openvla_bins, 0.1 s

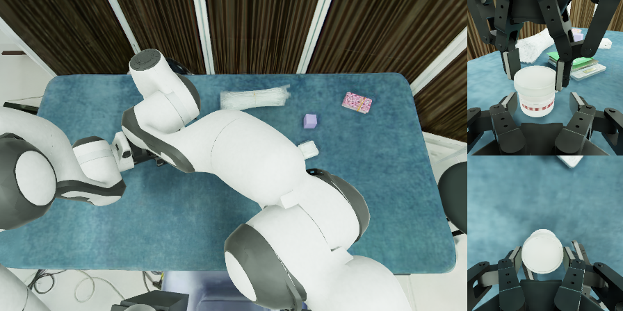R -183 -81 865, 2 38 93, 15 91 -38, 52. L -193 -52 890, 84 -31 45, 48 80 -34, 67. Camera 847, -2 -38 -93

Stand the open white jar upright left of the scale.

128 128 128 128 128 128 36 128 128 128 128 128 129 190
